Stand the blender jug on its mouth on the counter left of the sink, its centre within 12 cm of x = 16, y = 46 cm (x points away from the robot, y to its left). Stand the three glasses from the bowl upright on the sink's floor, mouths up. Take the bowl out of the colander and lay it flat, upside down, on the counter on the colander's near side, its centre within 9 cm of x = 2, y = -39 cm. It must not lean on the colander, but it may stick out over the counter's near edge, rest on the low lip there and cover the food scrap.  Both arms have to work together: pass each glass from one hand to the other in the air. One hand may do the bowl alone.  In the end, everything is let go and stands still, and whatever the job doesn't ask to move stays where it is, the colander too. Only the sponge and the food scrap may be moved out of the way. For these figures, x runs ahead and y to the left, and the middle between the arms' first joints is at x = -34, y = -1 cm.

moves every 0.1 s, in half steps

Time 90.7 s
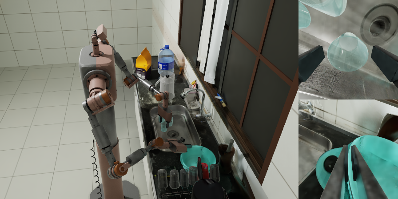C535 R576813569586537536547473416004e461771478 L535848665498600500559501419079e474767718

hold
hold
R500488502506500499496 L500490500
R500476502512500500496 L500480500
R502480502508500499496 L500484500
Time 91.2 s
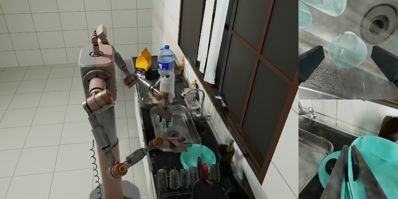C535 R576811570586535538547478414004e461772478 L535846664498600500558501419079e474767718

R500480500509500497496e488504500 L500484500
R500474498514500498496 L500478500
R500480498510500500496 L500482500
R500480498510500498496 L498484502
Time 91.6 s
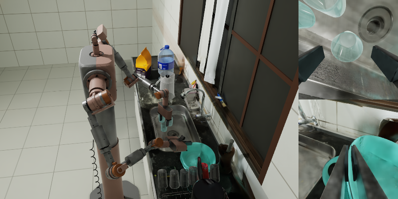C535 R576806570586531540546485413004e459772477 L535843664498600500558501418079e474767718

R500474500514500498496 L495480503
R500480498508500499496 L497484504
R500480498509500497496 L495484503
R500474498512500498496 L493480505
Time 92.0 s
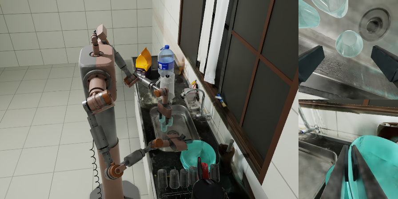C535 R576802570587526543546493411004e457772476 L534839665498600500558501419079e474767720

R498480498508500499496 L495486503
R498478500508500499496 L495486505
R498472500510500498496 L493480505
R498480498507500497496 L493484503
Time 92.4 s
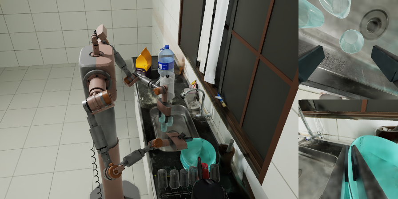C535 R576797570587523544546498411004e455772476 L533835666498600500558501419079e474767721

R498480498506500499496 L493486503
R496474499510500500496 L493482507
R498480500508500499496 L495484505
R498478500508500499496 L495484503
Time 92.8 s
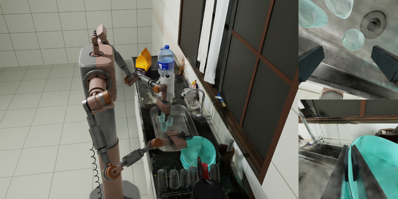C535 R575793569587519545545504411004e454771475 L532832667498600500558501419079e474767723

R498474498510500498496 L493480505
R498480500507498497496 L495486503
R498494500 L498494502
hold
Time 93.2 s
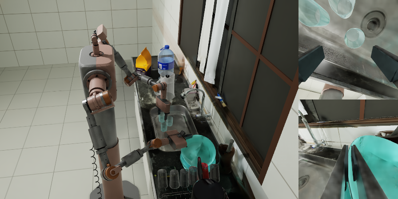C535 R575790569587517546546507411004e452771475 L531829667498600500558501418079e474767724

hold
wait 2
R493472495512502498497
R485448490525502498497
R480442487529500498497
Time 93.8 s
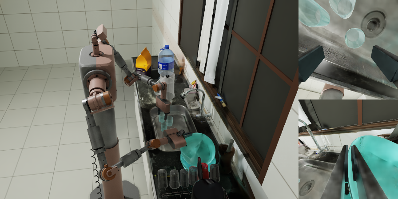C535 R573783567587510547546516412004e448772475 L531829667498600500558501419079e474767724

R480440487529502496496
R476444484529502496497
R472450482531502497497
R467456481533502497497
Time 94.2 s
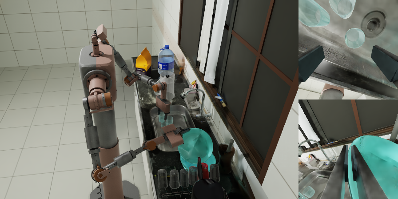C535 R568771564588497548546534418004e437774477 L531829667498600500558501419079e474767724

R461460480533500497497
R455464479535500497497
R451468476535502497497
R447476476537502498497
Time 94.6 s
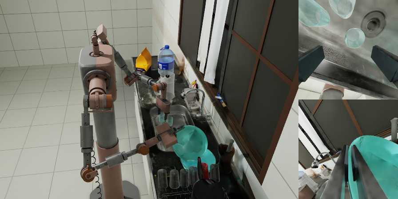C535 R558763561588483545547552429004e422777483 L531829667498600500558501419079e474767724

R447478474537500498497
R445486473537500498497
R445492473537500498497
R443502473539500498497
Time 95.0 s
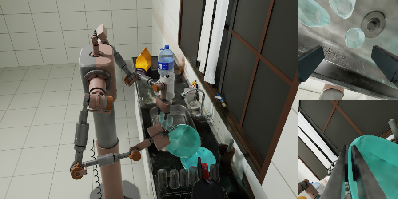C535 R546759556586468539550568446004e407777491 L531829667498600500558501419079e474767724

R443506473539502498497
R443510473538502500497
R443514473539500498497e452488525
R449520474539500498497e464492523
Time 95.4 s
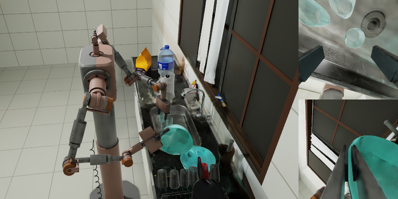C535 R536760551586458530551578464004e397775497 L531829667498600500558501419079e474767724

R453528477539500498497
R457536479539500498497
R463540480539500498497
R469548481539500498497
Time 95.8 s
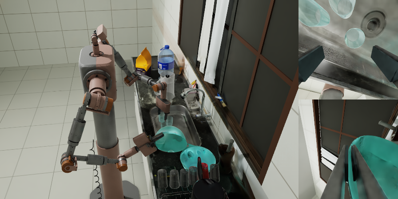C535 R526767545584448515553584491004e392776505 L531829667498600500558501419079e474767724

R470554481539500498497
R472554482537500498497
R473554480537500498497
R475556480537500498497
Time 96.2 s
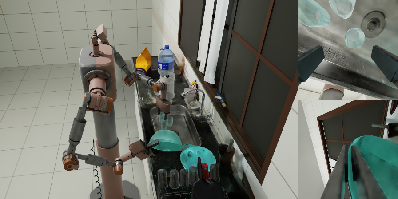C535 R519779540583445500555582514004e392778512 L531829667498600500558501419079e474767724

R477558480537500498497
R479556481535500497497
R481558481533500497497
R483558479533502497497
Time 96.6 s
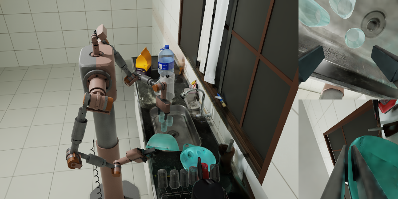C535 R515790536582444485557574535004e395781519 L531829667498600500558501419079e474767724

R483558477533502497497
R483558479533500499497
R483558479533500499497
R483560479531500499497
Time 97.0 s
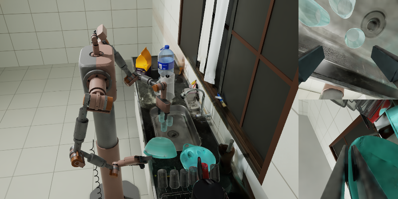C535 R511802531581449472558563552004e398784525 L531829667498600500558501419079e474767724

R485560479530500501497
R485560479528502502497
R487560482528502502497
R489560482528502502497
